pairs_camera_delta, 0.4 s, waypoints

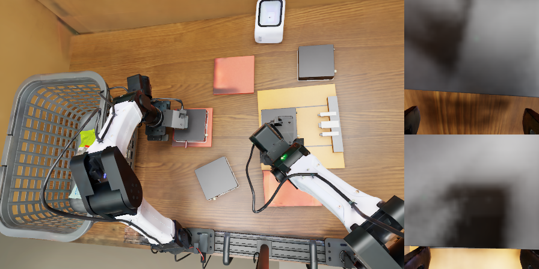R 235 39 808, 21 -12 97, 98 -3 -21, 71. L -123 -33 913, 23 17 96, -3 99 -17, 80. Camera 858, -24 -21 -95

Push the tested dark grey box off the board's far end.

R: position x=+3 y=-67 z=+20 rotation rx=-0.4 ry=+0.9 rz=-1.5 grip=-1 | L: position x=+4 y=+8 z=+12 rotation rx=-2.4 ry=-0.6 rz=+0.2 grip=+1
